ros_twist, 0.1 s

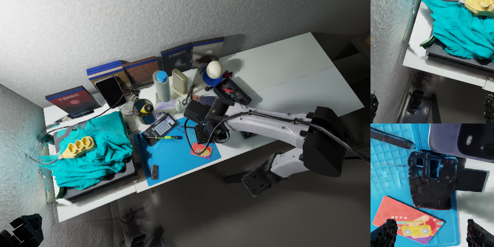R 248 -187 55, -1 0 -100, -39 -92 0, 63. L 276 359 308, 46 0 -89, 3 -100 1, 94. Camera 147 -1 768, 27 -19 -94, -56 -83 1

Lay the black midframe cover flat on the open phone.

right_twist: {linear: {x: -0.005, y: 0.001, z: -0.046}, angular: {x: 0.00, y: 0.00, z: 0.00}}
right_gripper: {position: 0.064}
left_twist: {linear: {x: 0.000, y: 0.000, z: 0.000}, angular: {x: 0.00, y: 0.00, z: 0.00}}
left_gripper: {position: 0.094}
